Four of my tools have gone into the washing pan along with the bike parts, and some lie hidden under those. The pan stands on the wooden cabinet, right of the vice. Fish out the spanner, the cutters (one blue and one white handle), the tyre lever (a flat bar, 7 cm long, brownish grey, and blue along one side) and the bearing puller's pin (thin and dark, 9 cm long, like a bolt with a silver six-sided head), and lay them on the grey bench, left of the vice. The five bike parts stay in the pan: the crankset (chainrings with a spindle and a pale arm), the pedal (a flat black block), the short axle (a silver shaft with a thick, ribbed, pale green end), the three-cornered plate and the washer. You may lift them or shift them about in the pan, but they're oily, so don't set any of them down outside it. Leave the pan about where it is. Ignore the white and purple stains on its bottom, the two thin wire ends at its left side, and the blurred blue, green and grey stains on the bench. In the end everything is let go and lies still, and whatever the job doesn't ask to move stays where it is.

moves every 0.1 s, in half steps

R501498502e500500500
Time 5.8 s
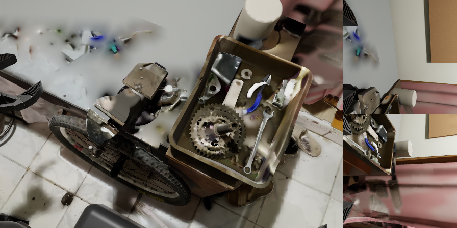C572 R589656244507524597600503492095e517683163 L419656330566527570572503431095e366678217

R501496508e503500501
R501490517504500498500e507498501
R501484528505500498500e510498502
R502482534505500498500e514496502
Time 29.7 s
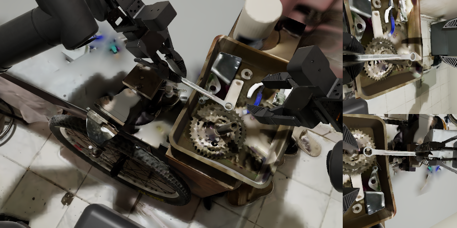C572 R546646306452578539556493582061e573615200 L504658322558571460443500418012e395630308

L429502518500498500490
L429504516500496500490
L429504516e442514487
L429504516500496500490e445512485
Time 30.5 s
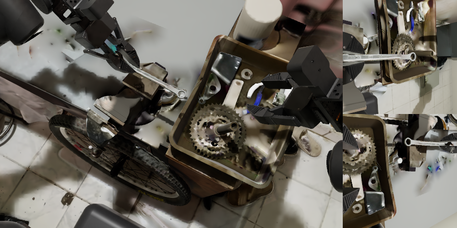C572 R546646306452578539556493582061e573615200 L476659329560571463447500415012e372631302

L429502516
L429502516501496502490
L427504519
L429504516500496500490e456500474
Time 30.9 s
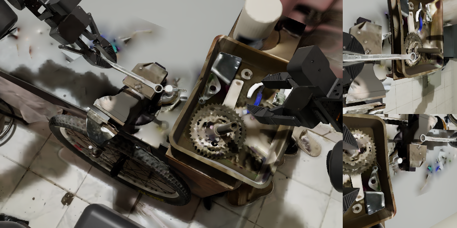C572 R546646306452578539556493582061e573615200 L462659332561571464448500414012e362629298

L427504519498494501490e457500473
L427506519
L427504519500496500490
L427504519500494500490
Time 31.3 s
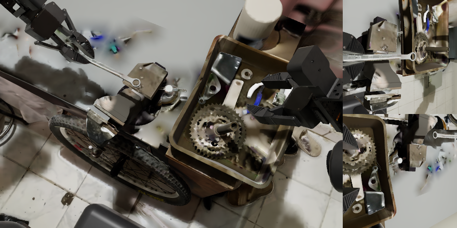C572 R546646306452578539556493582061e573615200 L448660335562571465450501413012e354628293

L427504519500494500490
L427504519
L426506520498496501490
L426506520498494501490
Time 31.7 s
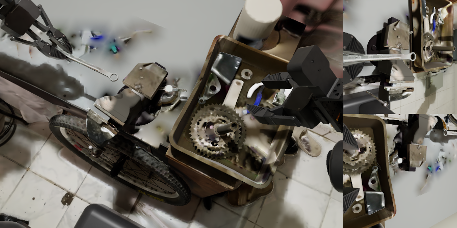C572 R546646306452578539556493582061e573615200 L434660339562571466452501412012e347624288

L427512519498494501490
L427514519501494502490
L429522518
L431528517498496501490
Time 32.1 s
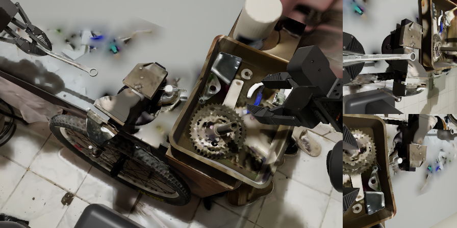C572 R546646306452578539556493582061e573615200 L422662342563571469454501411012e343622285

L437540515498494501490
L438548514498494501490
L447556513
L454562510496494502490
